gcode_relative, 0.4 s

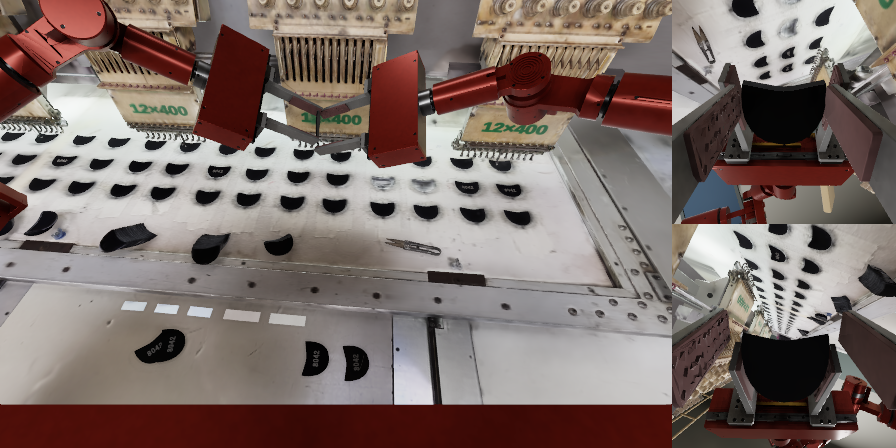R 584 20 202, 24 86 -45, -93 8 -36, 67. L 578 42 221, 13 -84 -53, 93 -8 35, 51. Base. Head 0 52. Camera 113 1 534, 62 0 -78, 0 -100 0

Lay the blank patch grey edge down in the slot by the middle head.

T1 G91 G1 X0.0 Y0.0 Z0.0 A0.0 B0.0 C0.0 S48.0
T2 G91 G1 X0.0 Y0.0 Z0.0 A0.0 B0.0 C0.0 S48.3
